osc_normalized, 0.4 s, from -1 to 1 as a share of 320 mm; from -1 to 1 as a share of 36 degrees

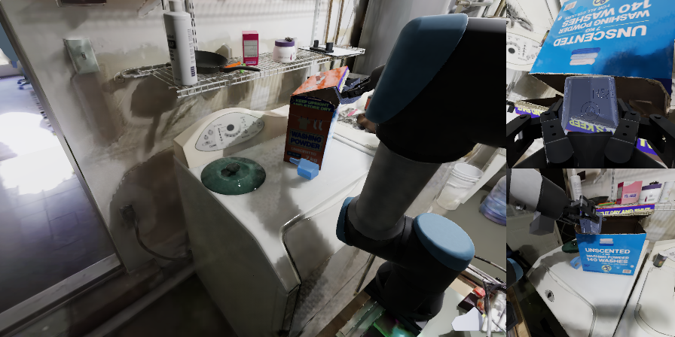R 439 -249 303, 84 -14 -52, -1 96 -27, 57. Camera -19 537 558, 64 -51 -57, -61 -79 2

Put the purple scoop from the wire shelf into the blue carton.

[0.052, 0.030, 0.028, -0.087, 0.096, -0.041, 0.61]
